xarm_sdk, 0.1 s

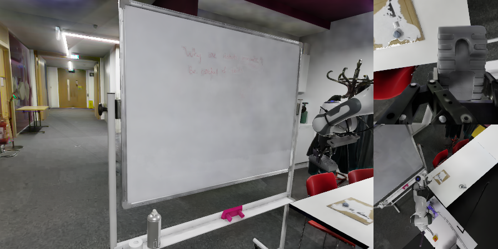R 434 -368 325, 12 -25 -96, 31 93 -21, 56. Camera -144 843 659, 86 -49 -15, -49 -87 4
arm.set_servo_cartesian([433.7, -367.6, 324.5, -167.9, 11.1, 164.2])
arm.set_gripper_position(538)

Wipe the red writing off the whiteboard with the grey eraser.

arm.set_servo_cartesian([487.1, -301.9, 393.6, -164.3, 21.3, 169.1])
arm.set_gripper_position(154)
